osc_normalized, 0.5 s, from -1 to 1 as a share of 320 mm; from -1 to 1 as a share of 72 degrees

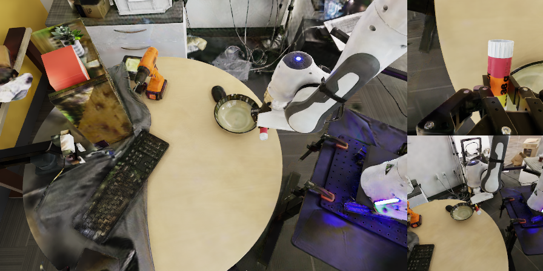R 429 -58 118, 2 1 -100, 95 32 2, 29. Camera 431 450 915, 21 -41 -89, -89 -45 0

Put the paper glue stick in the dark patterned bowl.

[0.220, -0.062, 0.005, 0.001, 0.004, 0.536, 1.00]
